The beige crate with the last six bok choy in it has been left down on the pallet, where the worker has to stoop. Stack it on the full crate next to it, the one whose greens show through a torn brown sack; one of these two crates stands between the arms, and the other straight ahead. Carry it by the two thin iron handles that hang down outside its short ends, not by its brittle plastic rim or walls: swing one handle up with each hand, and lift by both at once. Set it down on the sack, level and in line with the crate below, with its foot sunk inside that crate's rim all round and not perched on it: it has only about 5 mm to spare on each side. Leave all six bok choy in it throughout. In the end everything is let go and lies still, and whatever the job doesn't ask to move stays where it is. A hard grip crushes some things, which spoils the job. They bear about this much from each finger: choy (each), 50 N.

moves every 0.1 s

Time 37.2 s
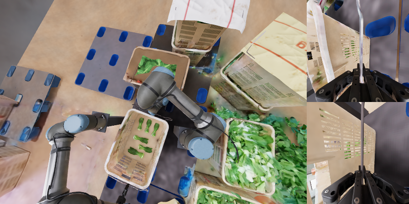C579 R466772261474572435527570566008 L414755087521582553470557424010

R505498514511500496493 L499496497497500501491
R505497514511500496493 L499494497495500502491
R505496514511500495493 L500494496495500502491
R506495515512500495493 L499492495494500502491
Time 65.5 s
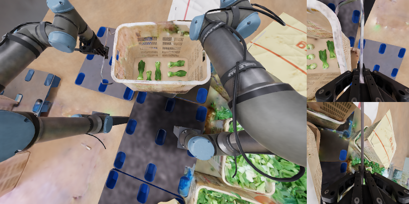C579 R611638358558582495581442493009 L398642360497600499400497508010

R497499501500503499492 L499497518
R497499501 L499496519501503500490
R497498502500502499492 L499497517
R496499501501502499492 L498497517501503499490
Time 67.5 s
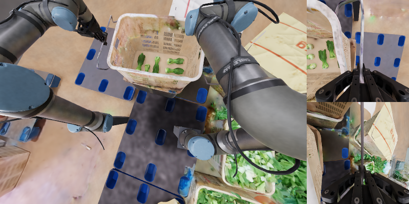C579 R604638356556582486579442481009 L393642389496600500403496523010

R496499502 L499497515
R496499502500502499492 L500496514
R497499503 L500496512501501500490
R497499503 L500496511
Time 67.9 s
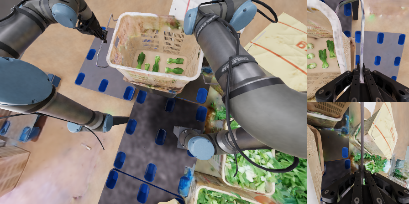C579 R602638356556581485579442480009 L393642393496600500403496524010

R496500503501501499492 L500496510501502500490
R497499502 L500496510
R497499502 L500496509
R498499502500501500492 L501497508501501499490
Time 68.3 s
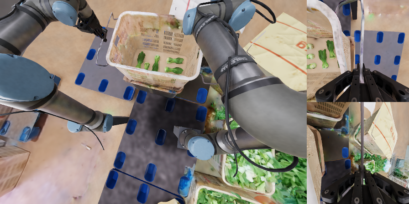C579 R601638355556581484578442478009 L392642396496600500403496526010

R498499502 L501497507
R498499503 L501496507
R498499503 L501496507501501500490
R498499503 L501496506
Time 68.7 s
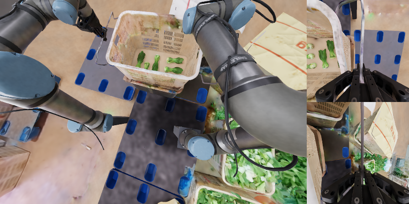C579 R601638356556581484578442478009 L392642398496600500404496527010

R498499502 L501496505
R499499502500501499492 L501496505
R499499502 L501496505
R499499503 L501496505501501499490
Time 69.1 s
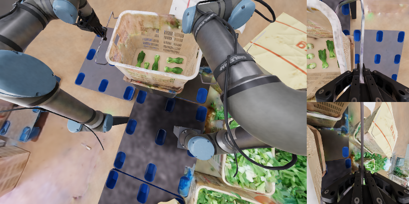C579 R600638355556581483578442477009 L392642399496600500404496527010

R499500503 L501496504
R499499502 L501496504
L502496504
R499500500 L502496505
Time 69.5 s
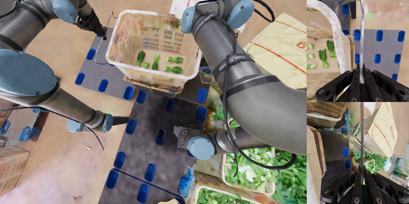C579 R600638356556581483578441477009 L392642400497600500404497528010

L502496505
R499500500500501500492 L501496505501501500490
L501496504
R499500500 L501496504
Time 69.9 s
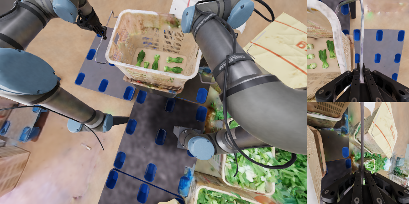C579 R600638356556581483578441477009 L392642401496600500404497528010

L502496503
L502496503
L502496502
L502496502
L502496502
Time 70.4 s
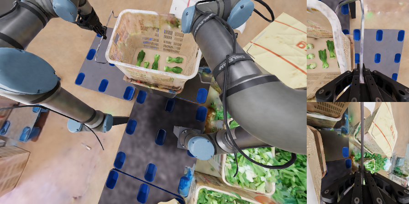C579 R600638356556581483578441476009 L392642401496600500404497528010

L501497501
L501498500
L501498500
hold
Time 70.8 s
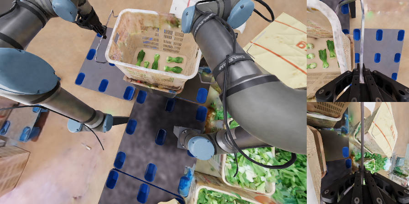C579 R600638356556581483577441477009 L392641402497600501404496528010

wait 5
R500505500 L501505501
R499510499501501500492 L502509503
R499512498 L502511503500501500490
R499512498 L502512502
R499510499 L501512500
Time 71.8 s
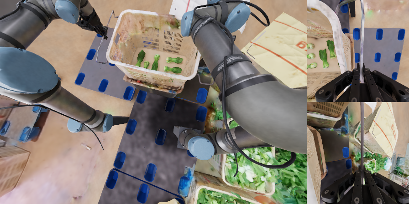C579 R600641356556581483577441475009 L392644403497600502404496529010

R499511500 L501513500
R499510500 L501512499
R499509500 L501511500
R499508500 L501510500
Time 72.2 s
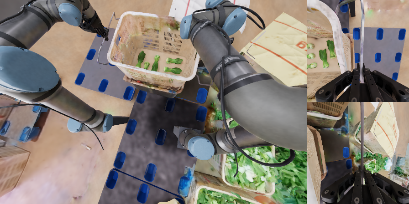C579 R600644356556581483577441475009 L392647403497600502404496529010

R499507500 L501509500
R499507500 L501508499
R499506500 L501508499
R499506500 L501508499
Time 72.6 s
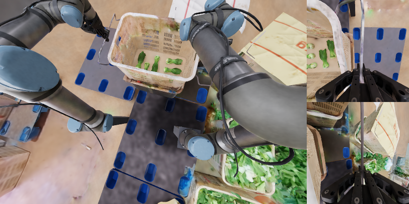C579 R600646356556581483577441475009 L392649403497600502404496529010

R499505500 L501507500
R499505499 L501507500
R499504499 L501506500
R499504499 L501506499
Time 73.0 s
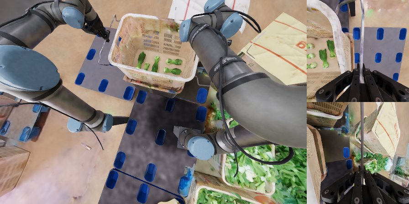C579 R600648356556581483577441475009 L392650403497600502404496529010

R499503500 L500505499
R499504500 L500506499
R499504500 L500506499
R499504500 L500506499
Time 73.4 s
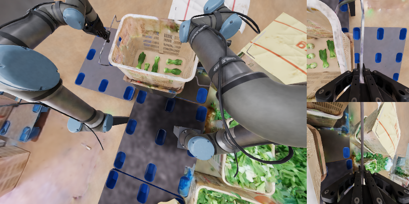C579 R600649356556581483577441475009 L392651403497600502404496529010

R499504499 L500506499
R499503499 L500506499
R499504499 L500506499
R499503499 L500505499
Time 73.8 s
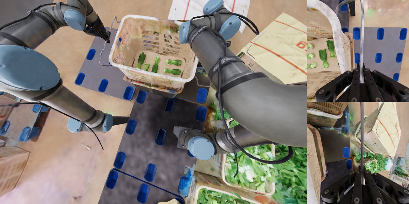C579 R600650355556581483577441475009 L392652402497600502404496529010

R499503499 L500505500
R499502499 L500505499
R499502500 L500504500
R499502499 L500504499
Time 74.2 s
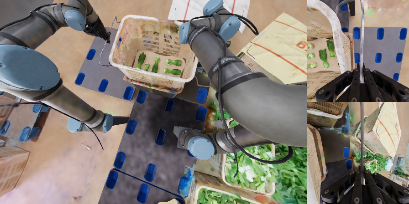C579 R600650355556581483577441475009 L392653403497600502404496529010

R499501499 L500503499
R499501499 L500503499
L500503499
L500503499
L500503499
L500503499
L500503499
L500503499
L500503499
L500503499
R499504500501500504492 L500505499499500498490
R500508500502500507492 L500506499498500496490
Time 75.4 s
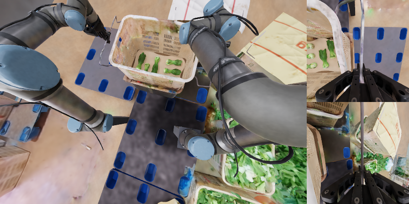C579 R600651355554582484578443475009 L392653403497600502404497529010

R500513499503500511492 L499508499498500494490
R500515499503500512492 L499509499497500493490
R499517499504500514492 L498511499497500492490
R499518500504500515492 L498512499496500492490
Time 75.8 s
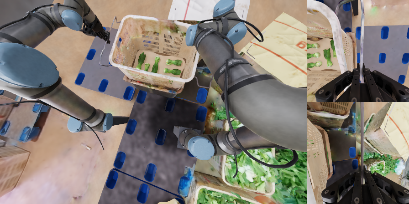C579 R600655355544589487585455473009 L392654403504600500405504530010

R498518500504500515492 L498512499496500492490
R497517500504500515492 L499512499496500492490
R496517500504500515492 L499512499497500491490
R496517501504500516492 L499512499497500491490
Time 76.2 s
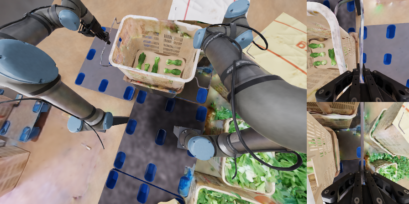C579 R600661355526596492592473471009 L391656403514599497406514530010

R495517501504500516492 L500513499497500492490
R494518501504500515492 L500513499496500492490
R494518501504500515492 L501512499496500492490
R493518501504499515492 L502512498496500491490
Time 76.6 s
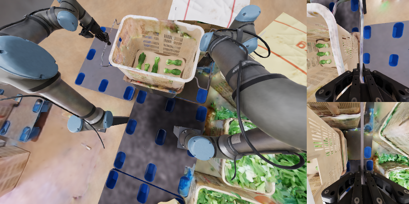C579 R598668356505600498595494470009 L391658403525597494408525529010

R492517502504499515492 L502511498496500491490
R492516502504499515492 L502512498496500491490
R491516502503500515492 L503512498496500491490
R490515502504500515492 L503512498497499491490
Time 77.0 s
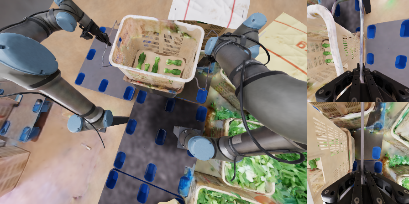C579 R595673357487599503595514471009 L391661403534594491411535529010

R490515502504500515492 L503511498497499491490
R489514502504500515492 L504511498496500491490
R488514503504500516492 L504511497496500491490
R488513503504500515492 L504511497496500491490
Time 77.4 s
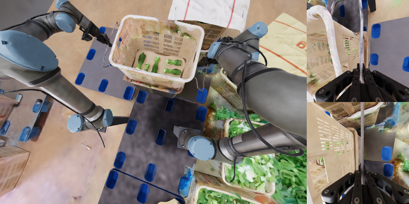C579 R591678358469595508590533472009 L392663403543589489415545527010

R487513503504500515492 L504510497497500491490
R487512503504500515492 L505511497496500491490
R491508502503500510492 L504508497497500494490
R496504500501500505514 L503506497498500497514
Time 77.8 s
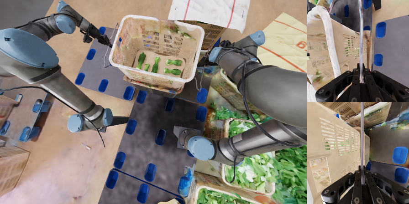C579 R587682359455588513584547474009 L393665403550585487419552526010

R500502499 L502505497
R501500499500500500509 L502504498498500499509
L499503498
R504496499500500500504 L497499499498500500504
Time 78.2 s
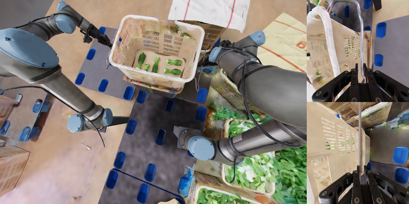C579 R587681359454588513584548474018 L393665403551585486419553526020

R506493498499500500508 L497495499499500500507
R508488497499500499518 L492490500500499500517
R507485498500500499510 L489487500500499501510
R508485497500500499509 L487487501500499501509
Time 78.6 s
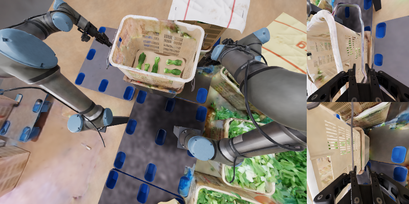C579 R589677358455588512584547474036 L391661403551585486419552526035

R508485498 L488488502
R507485498499500497526 L490487501500500503526
R506484499499500496526 L491486501501500504526
R504483499498500495525 L493485500501500505526
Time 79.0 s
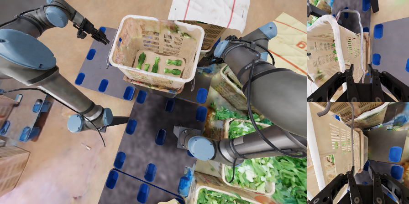C579 R591672358458590511586544473056 L388656403548587487417549526055

R503483499498500495512 L496485500501500505513
R503484499498500495500 L497486500501500505500
R504484499499500495500 L497486500501500505500
R504484499499500495500 L496486500501500505500
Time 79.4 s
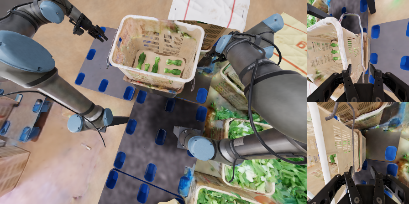C579 R592666357463593509588538473062 L387650404542590489414544527062

R503484499499500495500 L496487500500500505500
R503485499499500495525 L497487499501500505526
R502484499499500495525 L499487499501500505526
R502483499498500495525 L499485499501500506525
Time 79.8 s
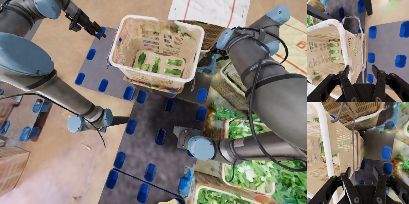C579 R593660357469595508591532472082 L386644404537593490412538528081

R501483499498500495512 L499486500501500506513
R501484499498501494500 L499485500501500506500
R501484499499501494500 L499486499501500506500
R502483500498500494500 L499485499501500506500
